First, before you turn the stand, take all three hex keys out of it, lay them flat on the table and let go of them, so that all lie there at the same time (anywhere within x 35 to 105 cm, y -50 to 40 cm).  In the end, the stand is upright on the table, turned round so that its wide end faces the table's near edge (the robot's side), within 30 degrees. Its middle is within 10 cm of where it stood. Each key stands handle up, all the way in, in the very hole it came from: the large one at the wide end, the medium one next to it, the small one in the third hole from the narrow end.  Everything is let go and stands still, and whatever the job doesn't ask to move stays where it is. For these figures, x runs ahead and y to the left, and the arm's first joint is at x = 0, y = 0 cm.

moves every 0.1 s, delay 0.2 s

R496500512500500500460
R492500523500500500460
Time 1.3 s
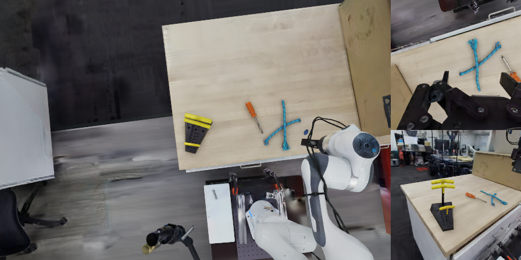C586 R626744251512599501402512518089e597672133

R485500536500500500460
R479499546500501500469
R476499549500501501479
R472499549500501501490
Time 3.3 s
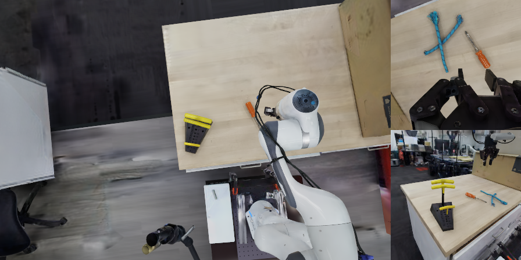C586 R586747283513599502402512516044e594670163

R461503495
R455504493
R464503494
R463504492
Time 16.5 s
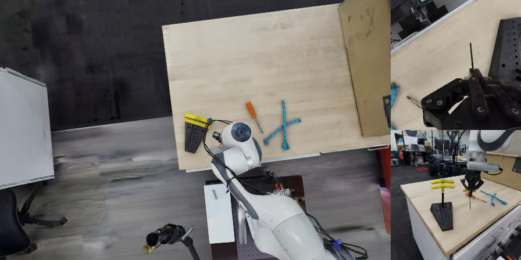C586 R535783255493599491409497541005e588670162

R527529505473508512496
R526531505473507512496
R523534505473507513496
R521537506474507513496
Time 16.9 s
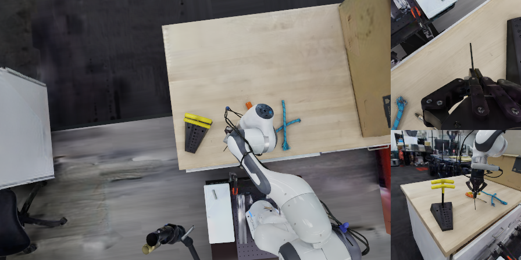C586 R547790256479593470414497550005e590672174

R516538505475507513496
R511537504477506512496
R507532503480505510496
R502527502482503509496
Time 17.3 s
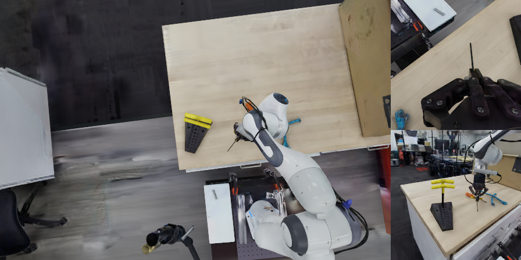C586 R554799258464581454419497558005e594678189

R500522501485502507496
R499518500487501506496
R499515499488501504496
R500512498490501503496
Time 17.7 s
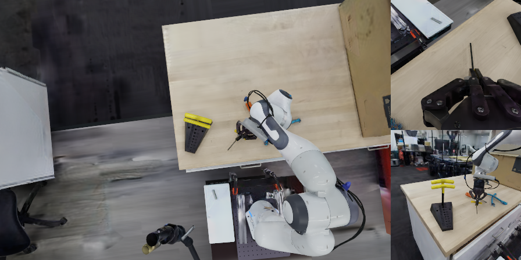C586 R556807259453570446422496563005e598684201

R500511497491500502496
R501512497493499501496
R501512496493499500496
R501512496494499499496
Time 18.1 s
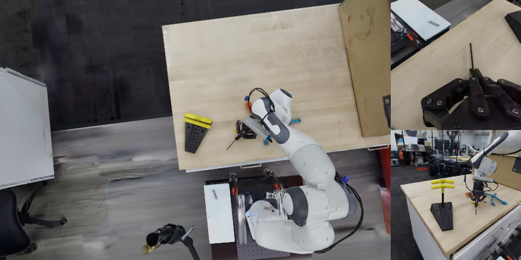C586 R555810259450566444424496564005e599688205

R501510496494499499496
R501508496495499499496
R501507497495499499496
R501506497495499499496
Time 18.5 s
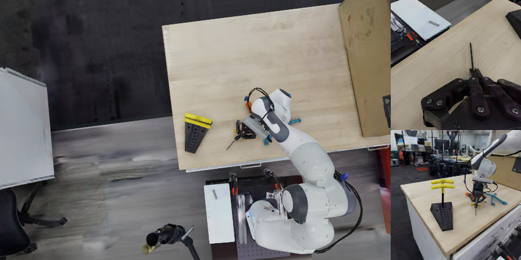C586 R555812259449565443424497564005e600689207

R501506497495499499496
R501506496495499499496
R501505496495499499496
R501504497496499499496
R500502499498499498496
hold
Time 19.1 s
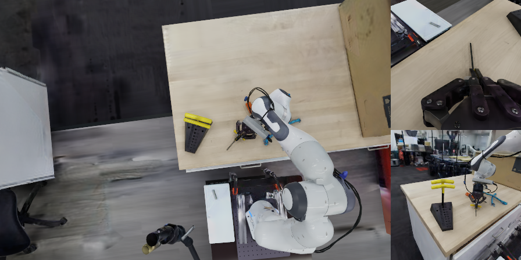C586 R556813258449563442423498564005e600690208

hold
R501498499
R503499498
R503499498
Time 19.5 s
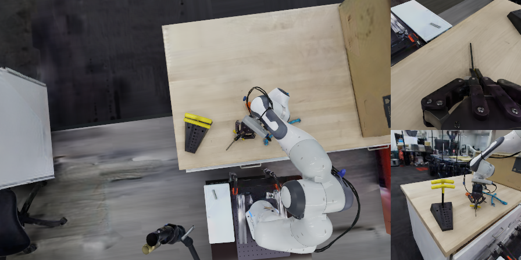C586 R555814259450563440423499564005e599691210

R503499498
R502499498
R501499498
R501498498
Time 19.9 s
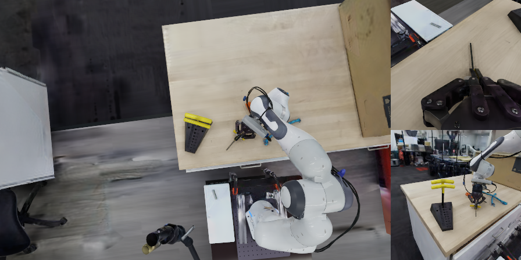C586 R555814259450563440423500564005e599691210

R501498498
R500499498
R500500498
R500500497
